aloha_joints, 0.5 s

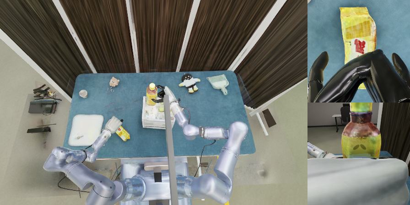R joints 64 -74 44 -114 -1 62 -14, 484 14 364, 10 98 -14, 99 -11 -1, 54, tips -10 95 121, -25 140 142, -26 84 88, -42 83 81, -55 84 64. L joints -37 -74 2 -93 73 54 43, 381 282 79, -1 -1 -100, 74 -67 0, 98, tips 30 73 133, 45 158 136, 36 81 79, 48 81 65, 66 80 60. Camera 60 36 1229, 40 -3 -92, -2 -100 2
[-0.643, -1.288, 0.029, -1.619, 1.282, 0.942, 0.743, 0.94, 0.030, 0.073, 0.133, 0.045, 0.158, 0.136, 0.036, 0.081, 0.079, 0.048, 0.081, 0.065, 0.066, 0.080, 0.060, 1.113, -1.292, 0.764, -1.995, -0.015, 1.075, -0.241, 0.52, -0.010, 0.095, 0.121, -0.025, 0.140, 0.142, -0.026, 0.084, 0.088, -0.042, 0.083, 0.081, -0.055, 0.084, 0.064]

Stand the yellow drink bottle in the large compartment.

[-0.643, -1.288, 0.029, -1.619, 1.282, 0.942, 0.743, 0.92, 0.030, 0.073, 0.133, 0.045, 0.158, 0.136, 0.036, 0.081, 0.079, 0.048, 0.081, 0.065, 0.066, 0.080, 0.060, 1.080, -1.406, 0.699, -1.955, -0.146, 1.103, -0.222, 0.08, -0.010, 0.095, 0.121, -0.025, 0.140, 0.142, -0.026, 0.084, 0.088, -0.042, 0.083, 0.081, -0.055, 0.084, 0.064]
